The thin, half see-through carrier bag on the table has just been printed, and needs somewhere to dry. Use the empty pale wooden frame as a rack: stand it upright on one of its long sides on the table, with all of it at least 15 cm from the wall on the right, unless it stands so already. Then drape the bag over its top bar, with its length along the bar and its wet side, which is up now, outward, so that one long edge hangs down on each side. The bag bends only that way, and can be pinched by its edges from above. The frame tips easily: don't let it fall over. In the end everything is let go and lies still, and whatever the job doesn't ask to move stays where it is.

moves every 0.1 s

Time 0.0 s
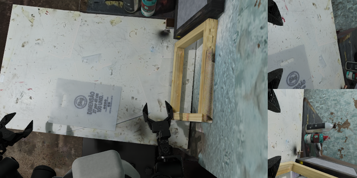C584 R527802271489525596599504510093e539777122 L360807253533560573591501459093e390786142

R501497502501501500500e500501501
R504490509504503502500e499505505
R507479518509505504500e499511511
R511469525513508505500e498516517
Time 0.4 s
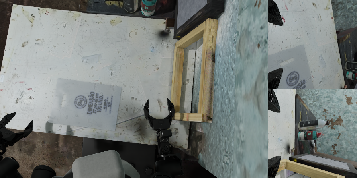C584 R529797275493518598600506506093e539779124 L360807253533560573591501459093e390786142

R516461529516511508500e497519522
R520454530518513511500e496522528
R526450529520515513500e496524534
R530446526521516516500e496524539
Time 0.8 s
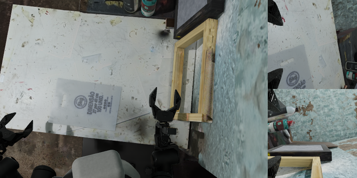C584 R540776287515489598596524488093e537789137 L360807253533560573591501459093e390786142

R534448522521517519500e496524544
R537451517522518521500e495522549
R538460513521517524500e495519552
R537469510520516527500e495515555
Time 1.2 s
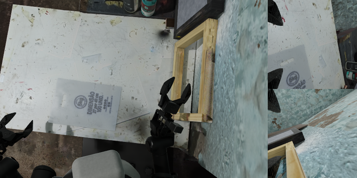C584 R558758293548471583577560477093e536797157 L360807253533560573591501459093e390786142

R535478508519515528500e495511556
R530488508517512530500e495507556
R524497510515510530500e496503555
R516503512513508530500e496499554
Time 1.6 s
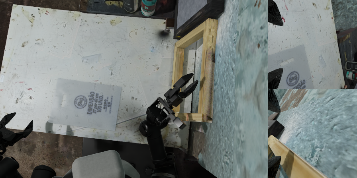C584 R571755294573481565538591483093e534799179 L360807253533560573591501459093e390786142

R508508515512506529500e496495552
R502510516511504527500e496492548
R497511518509502525500e496490543
R493509518508501522500e496489538
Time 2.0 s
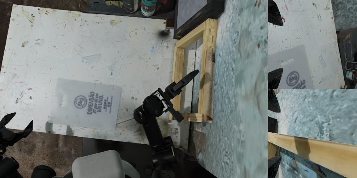C584 R573761300581503559499600496093e533797197 L360807253533560573591501459093e390786142

R490507517506500519500e497489532
R489506516505499515500e497490525
R491504512504499510500e498492518
R494503507502499506500e499495511
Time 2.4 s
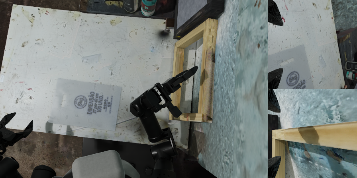C584 R570764305578515560479598502093e532793206 L360807253533560573591501459093e390786142

R497500503e499498505
hold
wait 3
R513504499
R525506498
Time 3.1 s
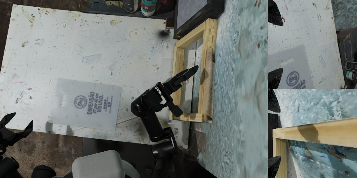C584 R572765306577517561477597502093e534793206 L360807253533560573591501459093e390786142

R522503496
R518503496
R518505496500501500500
R519504496
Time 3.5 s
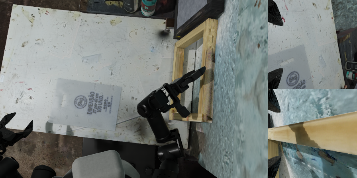C584 R579766305578517560477597502093e541792204 L360807253533560573591501459093e390786142

R515503497
R513502497
R511502497
R510502497
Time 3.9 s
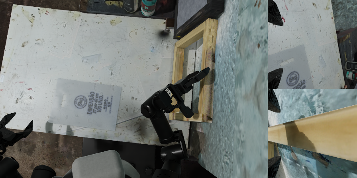C584 R584767304578517560477597503093e544792203 L360807253533560573591501459093e390786142

R509502497
R509502498
R509501498
R507501498
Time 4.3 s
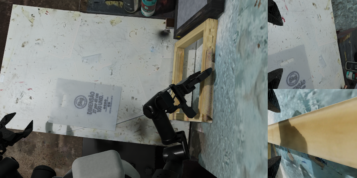C584 R586768304578517560477597502093e547792202 L360807253533560573591501459093e390786142

R504500498e497502497
R502500498e495502498
R500502498
R501501499
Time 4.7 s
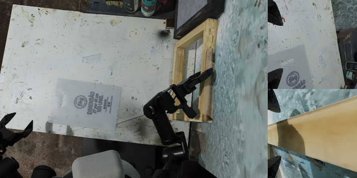C584 R587768304578516560478597503093e546792202 L360807253533560573591501459093e390786142

hold
hold
R501500500499501499460 L500500500500500500460
R500500500499500499460 L500500500500500500460
R500501500500500500460 L500500500500500500460
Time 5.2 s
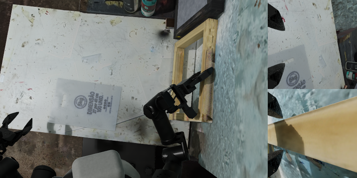C584 R587768303579516560478598502071e546792202 L360807253533560573591501459074e390786142

R500500500500500500460 L500500500500500500460
R500500500500500500460 L500500500500500500467
R500500500500500500460 L500500500500500500477
R500501500500500500460 L500500500500500500488
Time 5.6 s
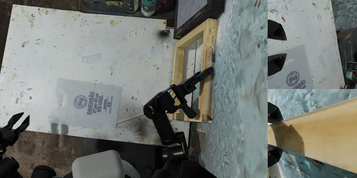C584 R587768303579516560478598502042e546792202 L360807253533560573591501459028e390786142

R500501500500500500460
R500501500500500500460
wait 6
R495500501499500499490
R489499501499500497490
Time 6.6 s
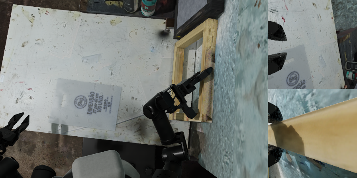C584 R586768303579515560480598502042e545792202 L360807253533560573591501459026e390786142

R481498502499500495490
R477497503499500494490
R476498503499500494490
R476498503499499494490
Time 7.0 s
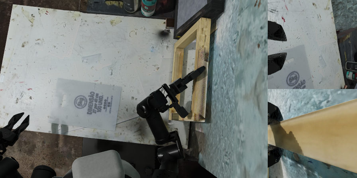C584 R579767304580509559488599501042e540793203 L360807253533560573591501459026e390786142

R476498503499499494490e492500504
R476498503499500493490e492499506
R477494504500500494490
R478489504500500494490
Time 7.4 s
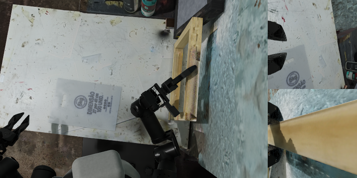C584 R569766305581503559498600499042e536794204 L360807253533560573591501459026e390786142

R480483501500498497490
R482477499501497498490e501498504
R485470494503496498490e508499501
R485465493504494497490
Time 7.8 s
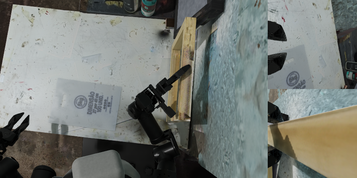C584 R562765305578506563497600494043e535794204 L360807253533560573591501459026e390786142

R491469493505497497490
R499476496506500497490
R501481498505501497490
R501481498505501497490
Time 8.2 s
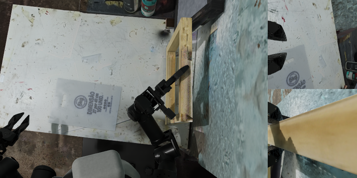C584 R560762304576506565496600495042e536794203 L360807253533560573591501459026e390786142

R501480498505500496490
R501480498505500496490
R501484498504501498490
R500490499
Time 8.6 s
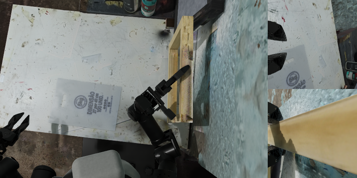C584 R560759304576502565499600498042e537794203 L360807253533560573591501459026e390786142

R500495500
hold
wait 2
R498499502500499499490e501500500
R491499509499496499490e500499502
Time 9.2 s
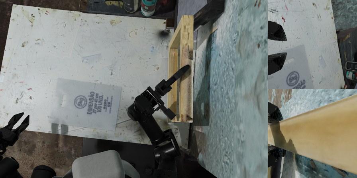C584 R560758304575501566500600499042e536794204 L360807253533560573591501459026e390786142

R481499519498492499490e499498505
R469499527498489500490e497497508
R458498533498485499490e496496511
R446499538498482498490e495495512
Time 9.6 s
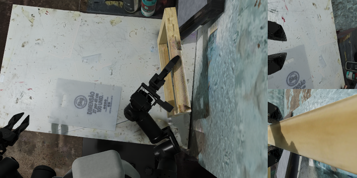C584 R546757316562502578501600496042e535792207 L360807253533560573591501459026e390786142

R435500540498479499490e494495513
R424499540499476499490e493494514
R414498537500475499490e492493515
R407499531500474498490e492492516
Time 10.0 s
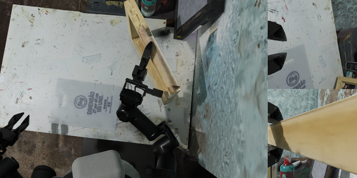C584 R515758332532503595505600495042e533790213 L360807253533560573591501459026e390786142

R400500524500472499490e493491516
R398500515501472500490e493491516
R398499506501473501490e492490516
R401499498501474502490e492490515
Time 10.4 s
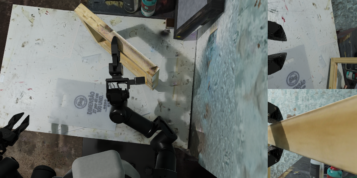C584 R474760338493503600507600498042e531786219 L360807253533560573591501459026e390786142

R406500490501475503490e492491514
R415500485501477503490e493491512
R426500482500480503490e494492511
R439500481500483503490e494493509
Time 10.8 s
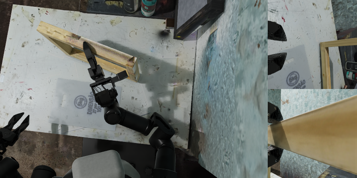C584 R441762332462502592504600499042e529783223 L360807253533560573591501459026e390786142

R451499482500486503490e495494507
R465498486500490503490e495495506
R479496492500495503490e496497504
R490495497e496498502
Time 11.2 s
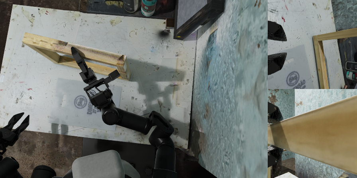C584 R430763327451501587501600499042e529781225 L360807253533560573591501459026e390786142

R496494499
R497495499
R497495499
R497495499
R497495499
R497495500
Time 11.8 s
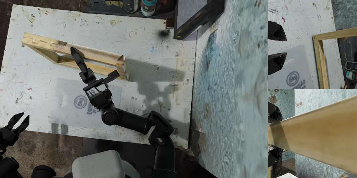C584 R429763327451501587501600499042e528781225 L360807253533560573591501459026e390786142

R498496500
R500497500
hold
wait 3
R500505500
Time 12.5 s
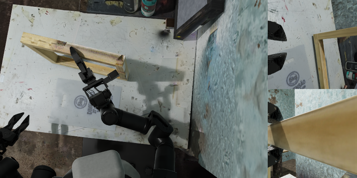C584 R429762327451500587500600500042e528781225 L360807253533560573591501459026e390786142

R500509500
R500512500
R499515500e505497503
R499514499e505496504
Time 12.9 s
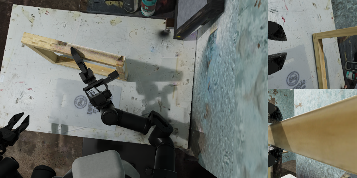C584 R428765327451500587499600499042e528781225 L360807253533560573591501459026e390786142

R500512500
R502510501
R502509501
R500508500
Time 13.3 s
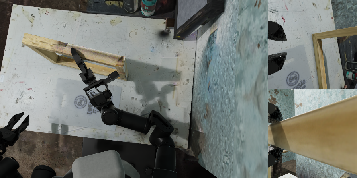C584 R429766327451500587499600500042e529781226 L360807253533560573591501459026e390786142

R500507500e503497503
R500506500e504497503
R501506500
R501506500
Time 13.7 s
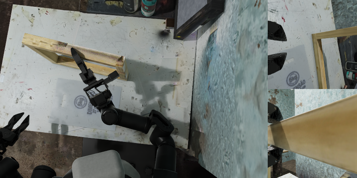C584 R428766327451500587499600500042e529780226 L360807253533560573591501459026e390786142

R501506500
R501505500
R501505500
R501505500499500499540
R501505500499500499540
R501505501499500499540
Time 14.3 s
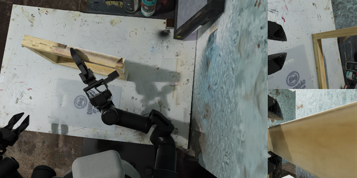C584 R428764327451498587499600502069e530780227 L360807253533560573591501459026e390786142

R501511501498500499530
R500510500498500499516
R499507499498500499508
R499505499
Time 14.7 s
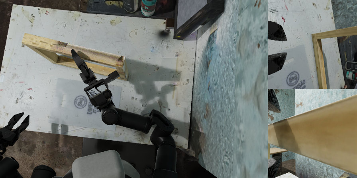C584 R429767327451500587500600500092e530780227 L360807253533560573591501459026e390786142

hold
hold
hold
R498500490
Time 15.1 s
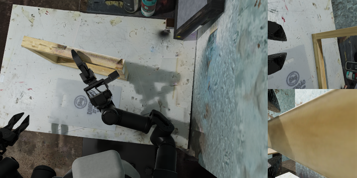C584 R429767327451500587500600500093e530780226 L360807253533560573591501459026e390786142

R495500481
R492493474
R493487473
R500476466501501501500
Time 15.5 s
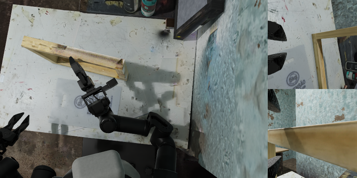C584 R428763317452501588501600499093e530781225 L360807253533560573591501459026e390786142

R507471460502502501500e506495505
R521469466503503502500e514492507
R533467476504504501500
R540467484503506501500
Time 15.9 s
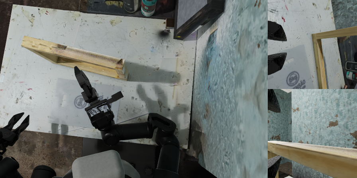C584 R438752305458498591499600502093e535779227 L360807253533560573591501459026e390786142

R541466487503506501500
R542466488504506501500
R543467489504507501500
R542468488504506501500
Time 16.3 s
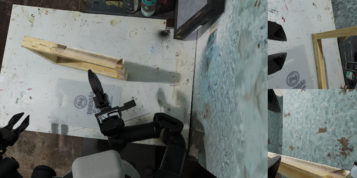C584 R455739300467494594498600506093e543776227 L360807253533560573591501459026e390786142

R543466489504506501500e519498494
R545466490504507501500e518499493
R545468489503507502500
R545468488503507501500
